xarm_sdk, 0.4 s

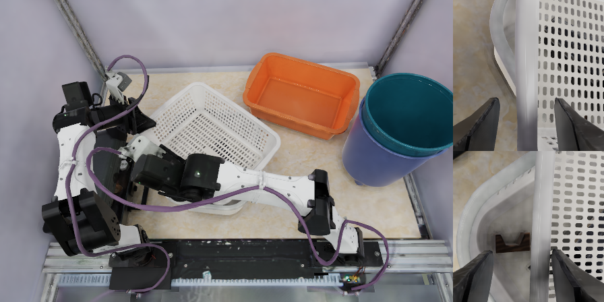R 169 188 258, 61 45 -65, 74 -61 28, 40. L 338 272 254, 57 -69 -45, -61 -72 34, 39. Camera -164 14 968, 48 3 -88, 0 -100 -4
right.set_servo_cartesian([169.1, 188.2, 258.0, 157.1, -45.0, 67.0])
right.set_gripper_position(389)
left.set_servo_cartesian([338.2, 272.3, 254.5, 143.3, -55.6, -8.4])
left.set_gripper_position(385)

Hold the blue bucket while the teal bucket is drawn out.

right.set_servo_cartesian([152.6, 131.7, 326.5, 157.9, -50.1, 59.9])
right.set_gripper_position(395)
left.set_servo_cartesian([344.1, 279.2, 284.8, 143.4, -56.3, -8.8])
left.set_gripper_position(388)
